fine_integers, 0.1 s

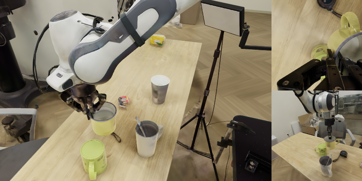R 664 -50 185, -3 -6 -100, -91 -41 5, 6. Camera 346 368 663, 27 -76 -59, -94 -34 0
66437,-4959,18523,25806,-16715,172,609

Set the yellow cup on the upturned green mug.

67308,1816,20181,25749,-16852,-546,44
